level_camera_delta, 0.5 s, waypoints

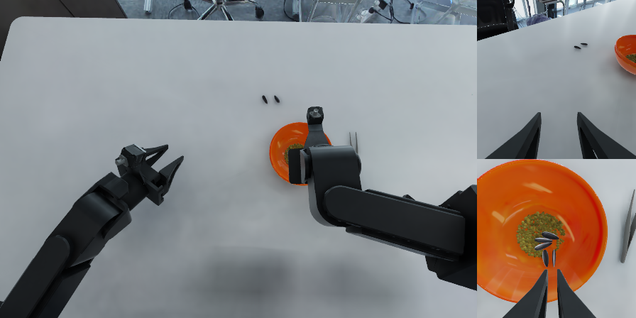R 154 483 90, 14 97 19, 99 -14 1, 9. L -143 452 105, 52 47 72, 81 0 -59, 39. Camera 552, 0 98 21, 100 0 0

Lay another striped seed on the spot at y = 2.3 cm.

R507543506500500500501 L500500500500500500501
